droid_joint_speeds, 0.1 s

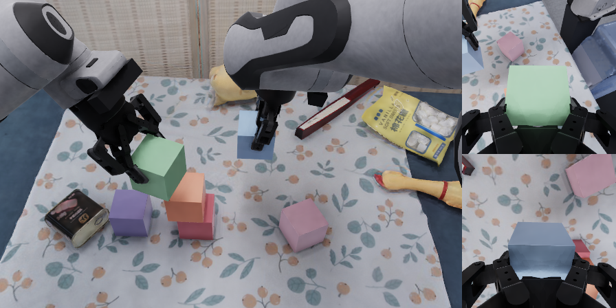R joints 21 8 1 -123 15 136 57, 521 -2 198, 0 20 -98, -100 0 0, 65. L joints -3 -12 10 -141 -33 108 87, 392 176 248, -19 -57 -80, -95 32 -1, 65. Camera -56 23 804, 65 3 -76, 6 -100 1

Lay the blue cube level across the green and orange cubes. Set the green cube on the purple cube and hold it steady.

[0.15, -0.09, 0.11, -0.02, -0.05, -0.02, 0.29, 0.71, 0.14, 0.13, 0.16, 0.13, 0.03, -0.01, 0.10, 0.71]
